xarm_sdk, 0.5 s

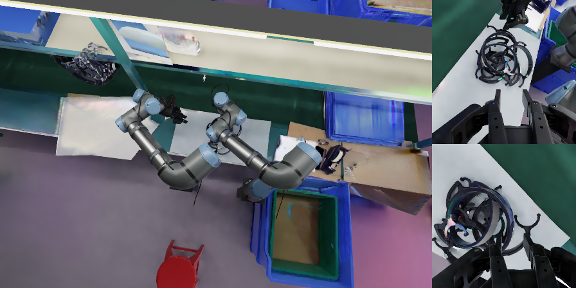R 418 2 214, 10 -16 -98, 67 -72 19, 35. L 336 262 294, 0 -69 -72, -87 -35 34, 34. Camera -108 0 1429, 27 4 -96, 16 -99 0
right.set_servo_cartesian([418.0, 2.4, 214.4, 169.0, 2.1, 42.7])
right.set_gripper_position(335)
left.set_servo_cartesian([335.9, 262.0, 293.9, 154.9, -37.0, -52.5])
left.set_gripper_position(332)

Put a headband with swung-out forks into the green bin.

right.set_servo_cartesian([424.4, -8.7, 157.7, 169.1, 3.7, 42.1])
right.set_gripper_position(294)
left.set_servo_cartesian([335.8, 261.9, 293.8, 154.8, -37.0, -52.5])
left.set_gripper_position(325)
